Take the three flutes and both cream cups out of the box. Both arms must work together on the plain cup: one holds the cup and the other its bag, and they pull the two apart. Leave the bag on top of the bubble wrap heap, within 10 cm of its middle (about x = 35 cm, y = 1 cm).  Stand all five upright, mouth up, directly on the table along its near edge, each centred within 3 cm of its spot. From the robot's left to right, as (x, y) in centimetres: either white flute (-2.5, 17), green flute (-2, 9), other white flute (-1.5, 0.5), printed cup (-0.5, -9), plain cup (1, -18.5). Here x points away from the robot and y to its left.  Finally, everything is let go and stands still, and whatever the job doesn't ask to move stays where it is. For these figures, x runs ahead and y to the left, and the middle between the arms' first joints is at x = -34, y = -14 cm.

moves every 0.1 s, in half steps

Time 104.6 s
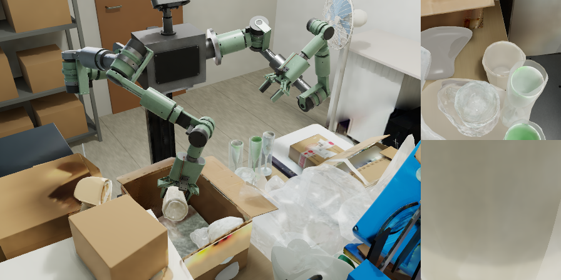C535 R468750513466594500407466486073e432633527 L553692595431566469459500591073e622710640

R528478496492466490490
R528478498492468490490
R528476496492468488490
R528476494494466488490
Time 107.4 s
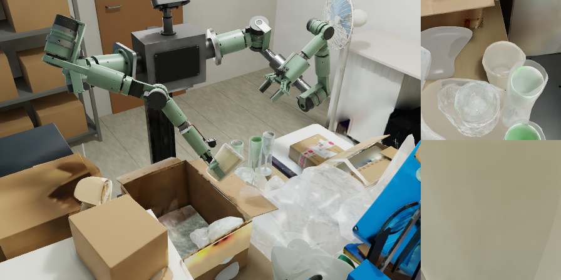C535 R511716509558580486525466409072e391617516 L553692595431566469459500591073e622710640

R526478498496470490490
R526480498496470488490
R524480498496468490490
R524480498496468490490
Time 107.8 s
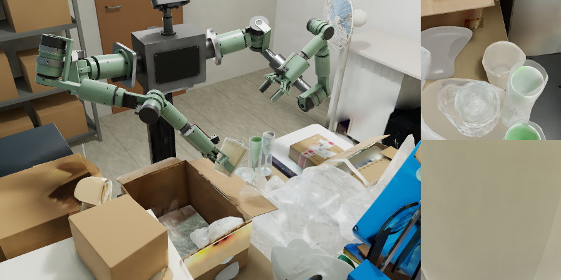C535 R517711509566575499545459421072e386628509 L553692595431566469459500591073e622710640

R526482496496470490490
R514492498500484494490
hold
hold
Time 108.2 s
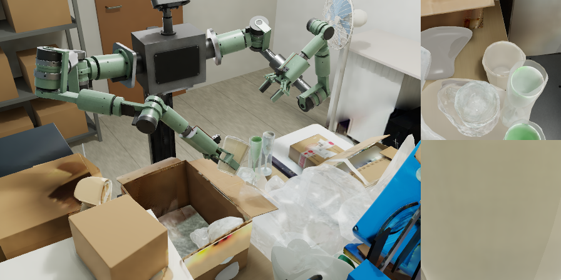C535 R519710509569572505551457426072e385635507 L553692595431566469459500591073e622710640

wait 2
L496500498e498498496
L486498486498504496500e494490486
L472496470498506492500e488476470
L459494453498508490500e481464456
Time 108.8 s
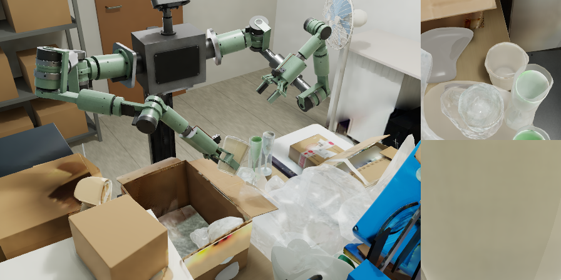C535 R519710509569572505551457426072e385635507 L549692591433568471462502592073e620706635

L445496441498510486500e475454444
L435498433498510482500e467442435
L431500425494510476500e461430431
L425502417492510470500e453418429
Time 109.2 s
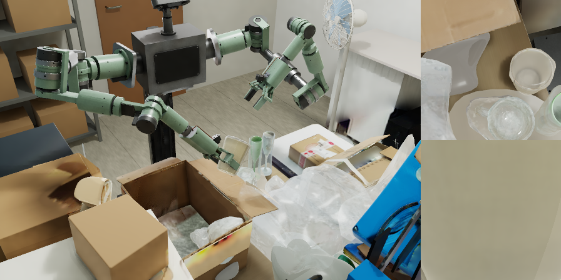C535 R519710509569572505551457426072e385635507 L535692576442577474470510595073e612693622

L427504413489508466500e447410431
L431506409485506462500e439404437
L437506405483506458500e433398443
L450504401479506454500e427394451
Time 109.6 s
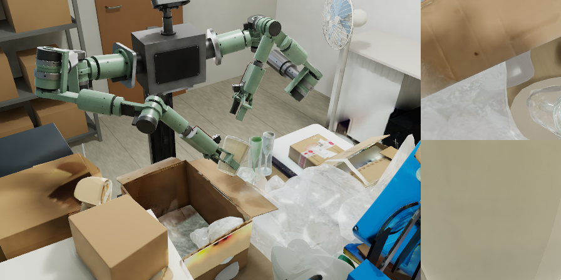C535 R519710509569572505551457426072e385635507 L521694555466588466480528594073e599673609

L464496401477504452500e427396461
L478486402473502452500e424400471
L487476406471500454500e426408481
L497466412473500456500e430414487
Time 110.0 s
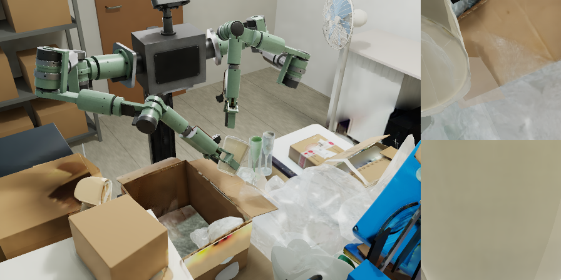C535 R519710509569572505551457426072e385635507 L517691535498586449496551586073e584652603

L503456418473500458500e434424495
L505452430475500464500e444438499
L505456446478500470500e456450501
L507464462484500478500e468464504
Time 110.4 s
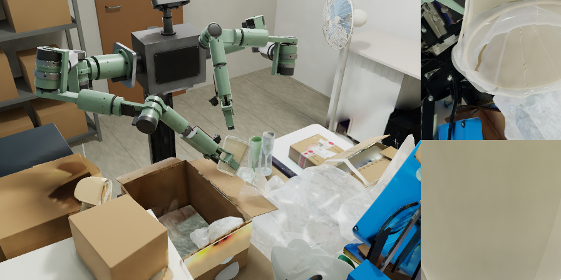C535 R519710509569572505551457426072e385635507 L518682521518574435510564576073e572640603

L504478478492500488500e484480502
L500490492e494492502
hold
hold
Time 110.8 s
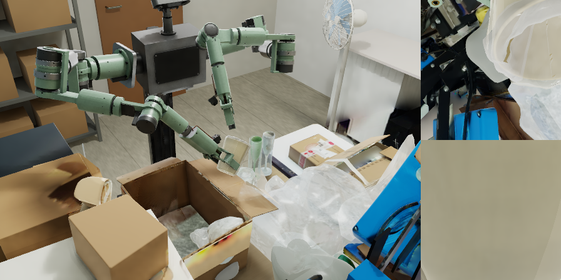C535 R519710509569572505551457426072e384635507 L518680519521572434512565575073e570638603

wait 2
R494482514
R486466528
R486460532
R488460532
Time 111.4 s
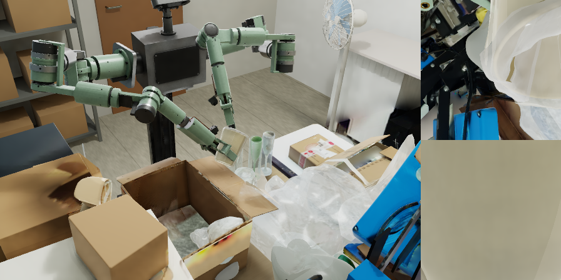C535 R517703515569572506551457425072e382631508 L518680519521572434512565575073e570638603

R492470524
R496478518
R498490510
R500498502
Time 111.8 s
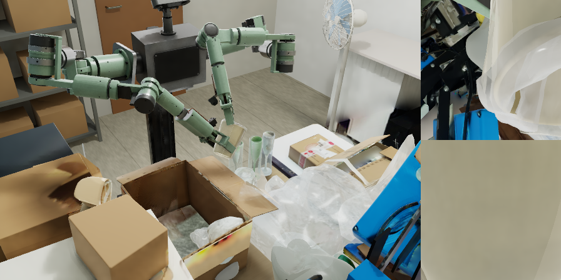C535 R516700518569572506551457425072e381627509 L518680519521572434512565575073e570638603

hold
hold
L500500500500500500460
L500500500500500500460
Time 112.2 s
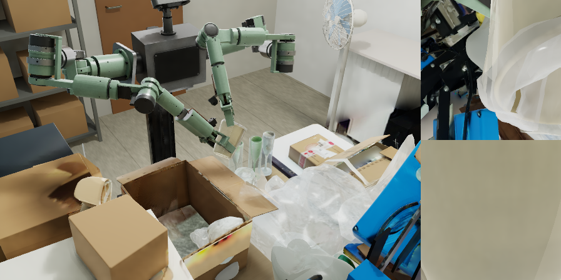C535 R516700518569572506551457425072e381627509 L518680519521572434512565575055e570638603

L500500500500500500460
L502500500500500500460
L502500500500500500474
L500500500500500500489
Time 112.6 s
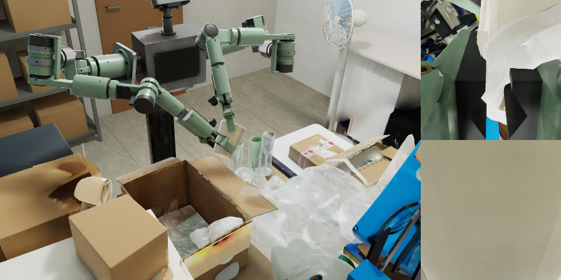C535 R516700517569572505551457426072e381627509 L518680519521572434513565575007e570637603

L500500500500500500493
L500500500500500500493
L500500500500500500494
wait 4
L508486512
L514474524
L525454542
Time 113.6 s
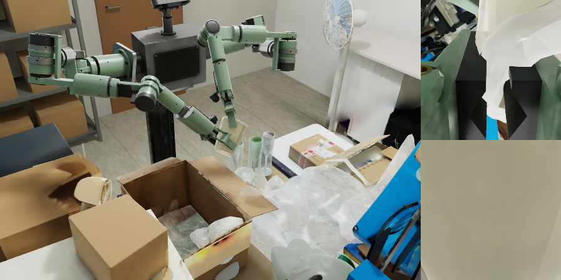C535 R517698519570571506551456426071e381627510 L520677523521572434513565575007e573635605

R498502498 L535438557
R498502496500502502460 L537430561
R496504496500502502460 L535430561
R496504498498500502460 L529428564
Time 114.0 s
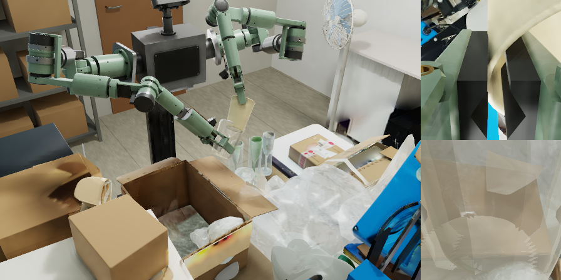C535 R515699518569573505550457425056e381626510 L528662536521572434513565575006e580627609

R500500500498500500460 L523430572
R500500500500498500460 L503430570
R500500500500498500460 L487432566
L473432566
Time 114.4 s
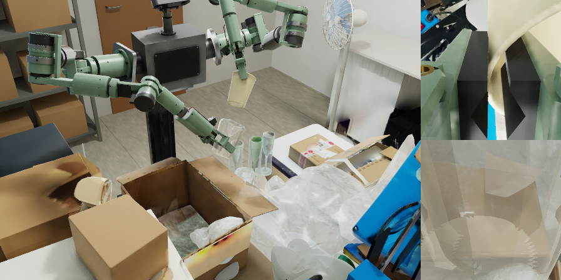C535 R515699518569572505551457425056e381626510 L528647551521572434512565575006e580617615

L467432567
L481460540
L496488510
hold
